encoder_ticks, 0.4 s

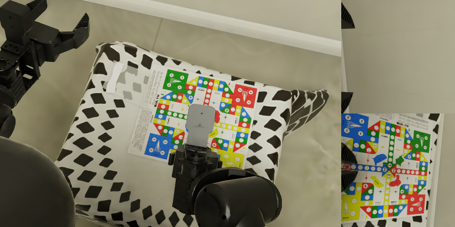R joints 4 -19 26 -110 -52 55 -44, 365 -119 63, 50 5 -86, 10 -100 -1, 11. L joints -1 10 -5 -89 8 10 -3, 578 218 184, 95 -14 -27, -15 -99 0, 94. Camera 95 -131 967, 35 9 -93, 25 -97 0
2090,1828,2340,798,1460,2677,1551,11,2036,2161,1988,1036,2140,2164,2013,94

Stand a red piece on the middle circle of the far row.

1985,1829,2363,888,1467,2699,1611,5,2036,2161,1988,1036,2140,2164,2013,94
